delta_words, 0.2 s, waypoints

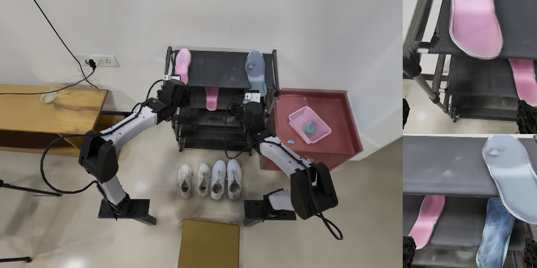R 171 751 553, -1 33 94, 100 3 -1, 89. L -128 752 602, 3 59 81, 100 -1 -3, 90. Camera 1118, -2 88 47, 100 2 0

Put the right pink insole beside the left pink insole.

R left 55 down 61 away 2 tipaway 1 cw 4 tipleft 2 open 1 L left 41 up 3 near 65 tipnear 6 cw 3 tipleft 1 open 1
